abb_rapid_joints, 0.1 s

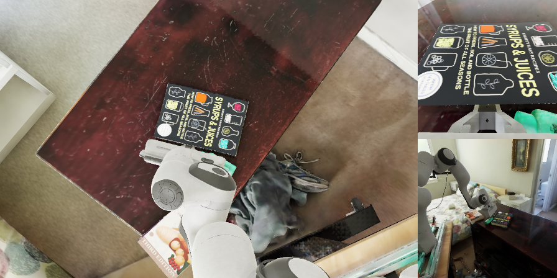R joints 64 51 -34 -119 -6 169 132, 533 255 19, 35 -28 -89, -62 -78 0, 0. Camera 375 269 1340, 12 -5 -99, -41 -91 0
MoveAbsJ [64.4,50.7,-33.7,-119.2,-6.3,169.2,132.2], vmax, fine, tool0;
g_MoveTo 0.0;

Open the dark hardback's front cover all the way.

MoveAbsJ [62.0,51.3,-33.1,-117.8,-6.3,169.3,130.7], vmax, fine, tool0;
